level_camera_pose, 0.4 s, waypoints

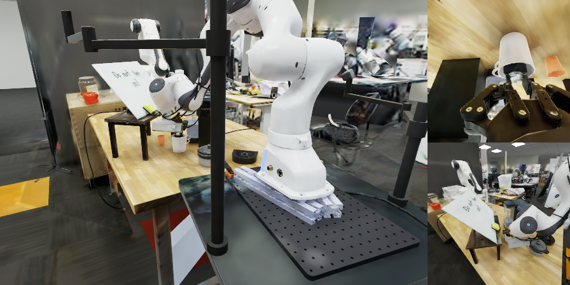R -180 379 1236, 13 76 64, -98 0 19, 28. Camera 482, 0 33 94, 100 0 0
R455595559513576564402500519028

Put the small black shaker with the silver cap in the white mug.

R455598559513576564402500519000
